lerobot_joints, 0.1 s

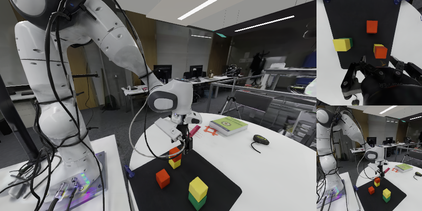R joints 16 5 -38 -142 8 145 -34, 441 -183 145, 1 1 -100, -8 100 1, 87. Camera 174 -492 540, 42 83 -37, 88 -46 -3
{"j1.pos": 15.5, "j2.pos": 4.9, "j3.pos": -37.7, "j4.pos": -141.7, "j5.pos": 8.0, "j6.pos": 145.5, "j7.pos": -34.0, "grip.pos": 100}

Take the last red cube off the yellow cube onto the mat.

{"j1.pos": 16.6, "j2.pos": 5.0, "j3.pos": -37.1, "j4.pos": -143.1, "j5.pos": 6.5, "j6.pos": 147.2, "j7.pos": -30.3, "grip.pos": 100}
